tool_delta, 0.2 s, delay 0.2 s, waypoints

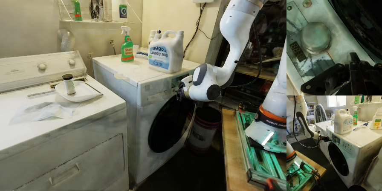R 245 415 826, -20 45 87, -32 81 -49, 0. Camera 312, 2 48 88, 100 -4 0

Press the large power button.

R492498509502499503499
